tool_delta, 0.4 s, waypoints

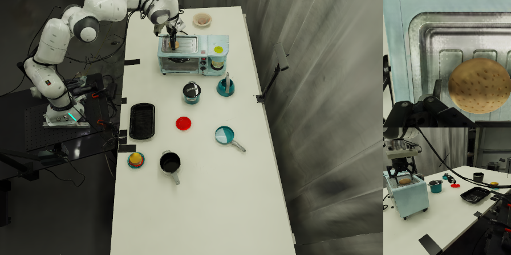R -119 1201 1198, 0 100 0, 3 0 100, 80. Camera 1403, -1 89 45, 100 1 0

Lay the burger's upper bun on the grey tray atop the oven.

R512491436500500500499
